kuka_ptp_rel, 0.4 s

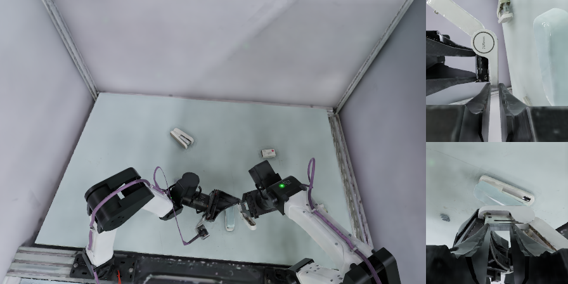R joints 32 74 53 -55 1 101, 207 -137 115, 22 11 -97, -91 -34 -24, 24. L joints -47 116 40 55 53 114, 225 -101 93, -19 -96 -20, 17 17 -97, 8. Camera -84 -28 938, 54 2 -84, 7 -100 2

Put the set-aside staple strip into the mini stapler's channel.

R: PTP_REL {A1 -0.06, A2 0.01, A3 0.33, A4 -0.53, A5 -0.04, A6 -0.06}
R: GRIP(38.8)
L: PTP_REL {A1 0.00, A2 0.00, A3 0.00, A4 0.15, A5 -0.19, A6 0.00}
L: GRIP(0.0)
